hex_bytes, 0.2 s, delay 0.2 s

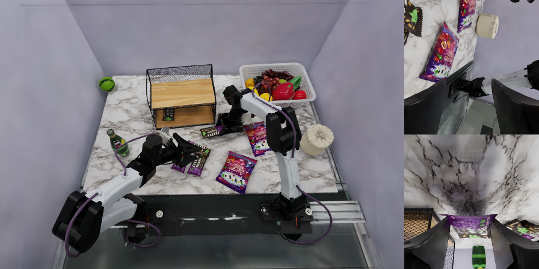R 90 925 570, -20 98 -4, 19 0 -98, 52. L -26 809 391, 78 35 51, 28 -94 21, 61. Camera 954, 0 86 51, 100 0 0

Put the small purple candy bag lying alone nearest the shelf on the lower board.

78C9257167AC7146F7729800800800800800800478
